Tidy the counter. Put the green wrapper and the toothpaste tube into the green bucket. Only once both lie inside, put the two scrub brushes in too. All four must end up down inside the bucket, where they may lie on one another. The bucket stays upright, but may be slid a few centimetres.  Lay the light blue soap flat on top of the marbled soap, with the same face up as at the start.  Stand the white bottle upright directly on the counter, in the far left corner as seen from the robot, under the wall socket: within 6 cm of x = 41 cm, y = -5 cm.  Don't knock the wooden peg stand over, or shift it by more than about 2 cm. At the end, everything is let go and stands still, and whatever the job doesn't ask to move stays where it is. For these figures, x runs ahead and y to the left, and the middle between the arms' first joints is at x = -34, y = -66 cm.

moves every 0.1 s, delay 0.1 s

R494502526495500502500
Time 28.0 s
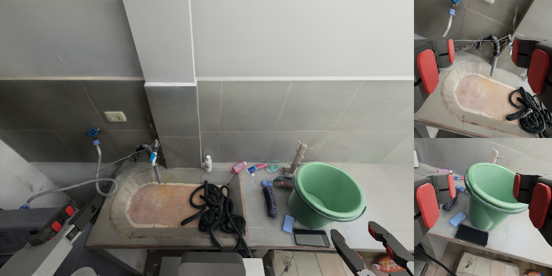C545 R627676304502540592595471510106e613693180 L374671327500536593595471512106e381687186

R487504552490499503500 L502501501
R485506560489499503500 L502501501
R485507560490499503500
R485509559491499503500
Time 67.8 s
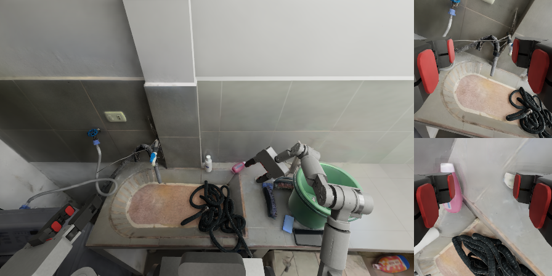C545 R574765429475591533556542428106e602650325 L374671327500536593595471512106e381687186

R495500509
R495501509
R495501510
R495501509
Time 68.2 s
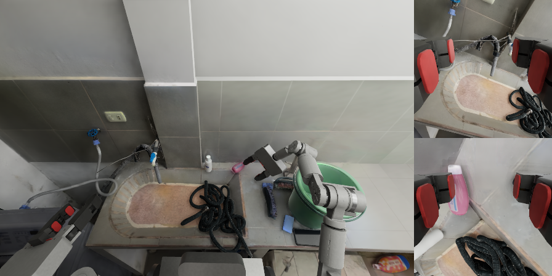C545 R572765434474591533556542429106e601655328 L374671327500536593595471512106e381687186

R495501508
R496501505
R497502503
R499501502
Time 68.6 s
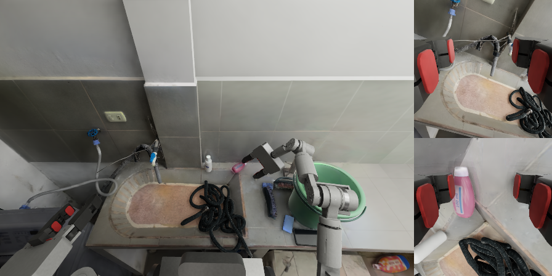C545 R570765437474591533556542429106e599660331 L374671327500536593595471512106e381687186

hold
R500498498
R501496496
R503489494
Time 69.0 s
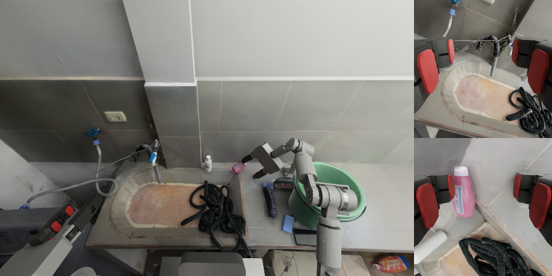C545 R570765437474591533556542428106e599660331 L374671327500536593595471512106e381687186

R504483493
R505476492
R506471491
R503483494
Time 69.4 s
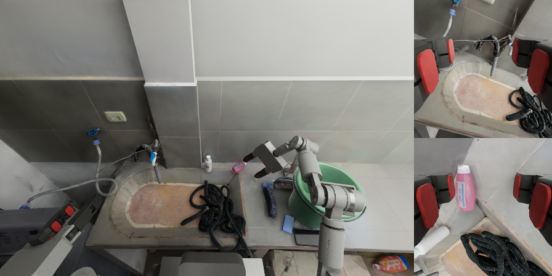C545 R572757433474591533556542428106e600655328 L374671327500536593595471512106e381687186

R501496499
hold
hold
hold
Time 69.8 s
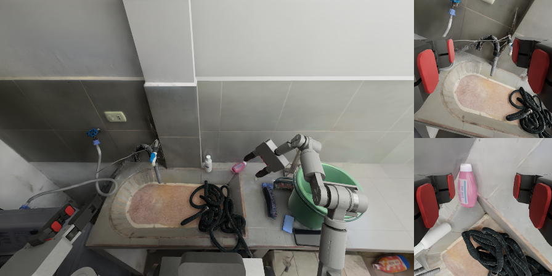C545 R572754432474591533556542428106e600652326 L374671327500536593595471512106e381687186

hold
R502507496
R504515491
R505518491
R504518494
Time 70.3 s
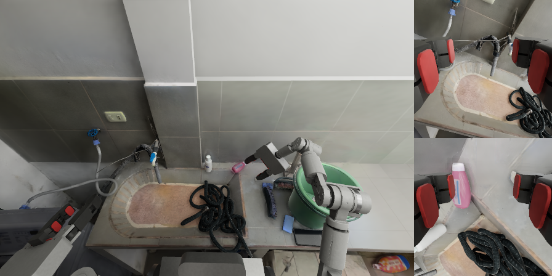C545 R574759430475591533556541428106e601650325 L374671327500536593595471512106e381687186

R502515496
R502511498
R501507500
R500505500
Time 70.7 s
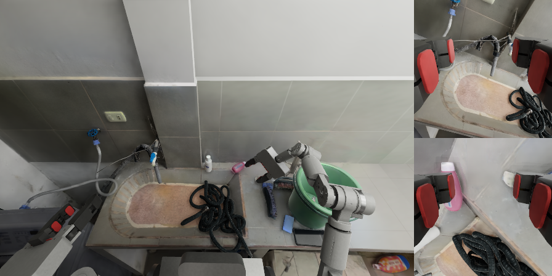C545 R575764428475591533556542428106e603649324 L374671327500536593595471512106e381687186

R500504500
R500504500
R500503500
R500502500
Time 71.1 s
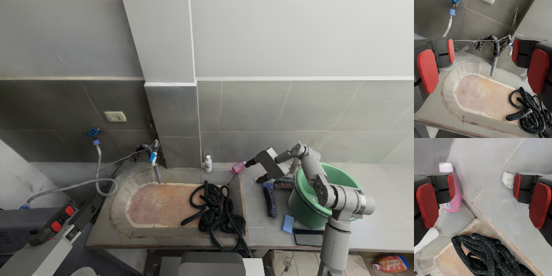C545 R575766428475591533556542428106e603649324 L374671327500536593595471512106e381687186

hold
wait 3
R500501501
R500502502
R498502504
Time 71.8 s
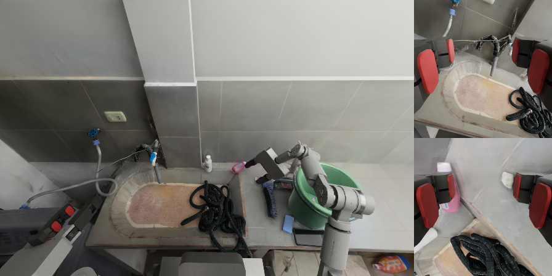C545 R575767428475591533556541428106e603649324 L374671327500536593595471512106e381687186

R497501506
R496501508
R494501511
R500500500
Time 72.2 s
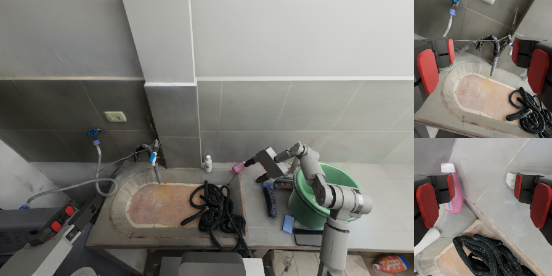C545 R573766431474591533556542428106e602651325 L374671327500536593595471512106e381687186

R500500500
R499499506
R499501503
hold
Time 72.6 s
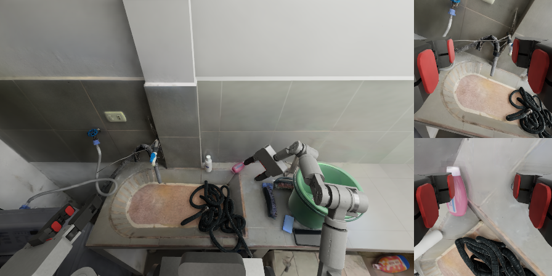C545 R573766433474591534556542429106e602653327 L374671327500536593595471512106e381687186

hold
hold
R500496499500500500460
R500492499500500500460
R501482495505493494460
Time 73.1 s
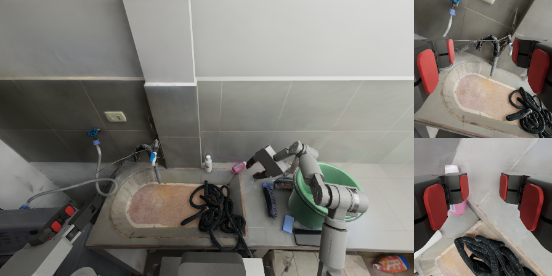C545 R573765432474591533556542428060e601652326 L374671327500536593595471512106e381687186

R502474490509485487460
R504478491512482484505
R504488492513481483505
R505495492513480482505
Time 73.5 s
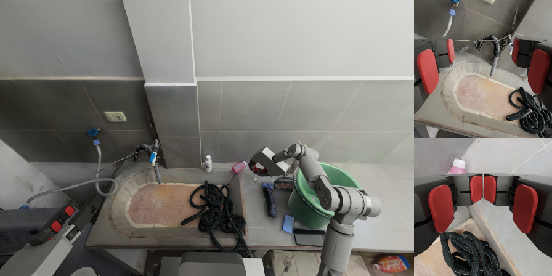C545 R574758428484590541577538448003e599640316 L374671327500536593595471512106e381687186

R507500492513480482505
R507505492513481483505
R507509491513481483505
R507512491511483485505
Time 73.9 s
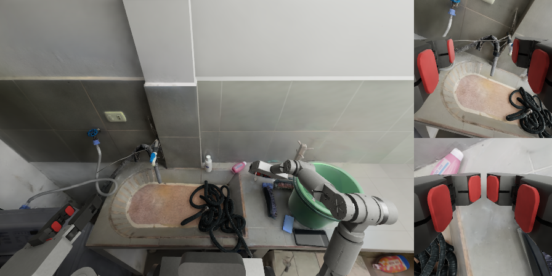C545 R577760423494584553596520479007e598631307 L374671327500536593595471512106e381687186

R506510493510485487505
R505509494508488489500
R505507496507490491500
R503504498504494495500
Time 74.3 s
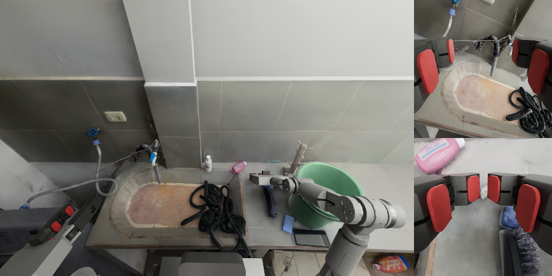C545 R579765420496578563600503501012e600629304 L374671327500536593595471512106e381687186

R500499501501498499505
R500499501500500500505
R500500501500500500505
hold
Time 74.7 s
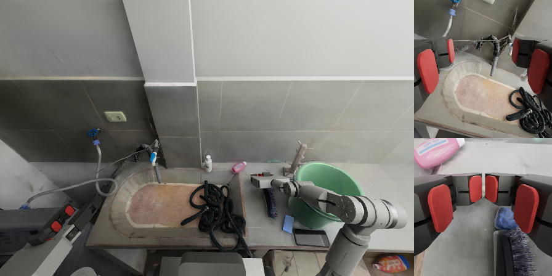C545 R580765420497576564600500505008e601629304 L374671327500536593595471512106e381687186

hold
R500500500500500500505
R500500500500500500505
R500500500500500500505
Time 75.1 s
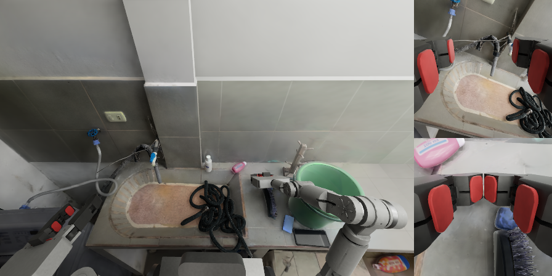C545 R580765419497577564600500505003e601629304 L374671327500536593595471512106e381687186

R500500500500500500505
hold
R500500500500500500505
hold
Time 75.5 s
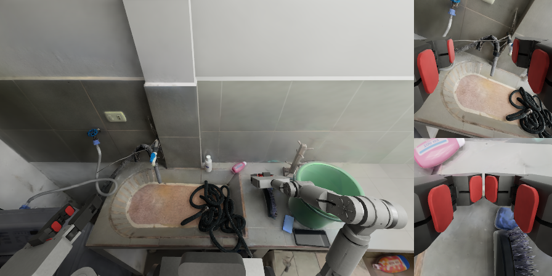C545 R580765419497577564600501505007e601629304 L374671327500536593595471512106e381687186

hold
R500500500500500500505
R500500500500500500505
hold
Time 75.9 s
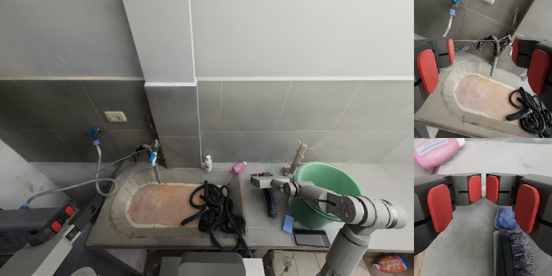C545 R580765419497577564600501505007e601629304 L374671327500536593595471512106e381687186

hold
R500500500500500500505
R500500500500500500505
hold
